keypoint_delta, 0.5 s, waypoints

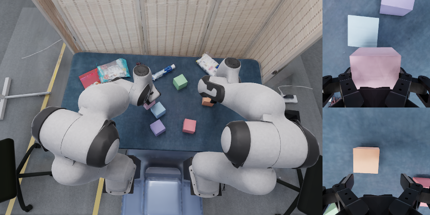R 310 963 449, 0 100 -1, -11 0 -99, 85. L -82 987 426, 0 100 0, -75 0 -66, 64. Camera 1123, 0 93 36, 100 0 0

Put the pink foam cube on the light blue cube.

R509536518499500500499501501 L541493481529500529472500474
